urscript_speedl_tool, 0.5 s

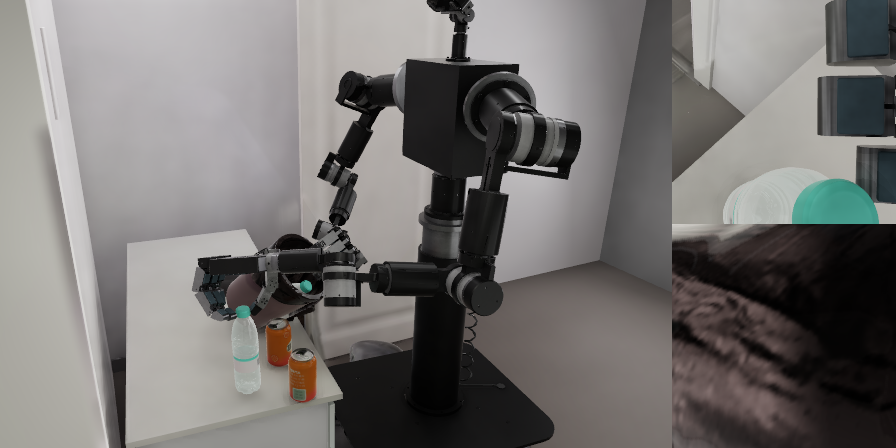R -48 683 1409, -74 63 -25, 40 71 58, 12, tips -114 -68 128, -102 -103 126, -66 -105 120, -46 -126 113. L -218 626 1113, 9 96 -25, -95 1 -31, 20, tips -109 67 130, -106 109 127, -68 109 122, -46 128 115. Base. Camera 842, 0 34 94, 100 0 0

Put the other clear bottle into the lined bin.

speedl(in_tool([0.000, 0.000, 0.000, 0.00, 0.00, 0.00]), a=5) # right
rq_move(230) # right
set_thumb([0.000, 0.000, 0.000]) # right
set_index([0.000, 0.000, 0.000]) # right
set_middle([0.000, 0.000, 0.000]) # right
set_ring([0.000, 0.000, 0.000]) # right
speedl(in_tool([0.036, -0.001, -0.139, 0.00, 0.00, 0.00]), a=5) # left
rq_move(213) # left
set_thumb([0.000, 0.000, 0.000]) # left
set_index([0.000, 0.000, 0.000]) # left
set_middle([0.000, 0.000, 0.000]) # left
set_ring([0.000, 0.000, 0.000]) # left
set_base([0.000, 0.000, 0.000])
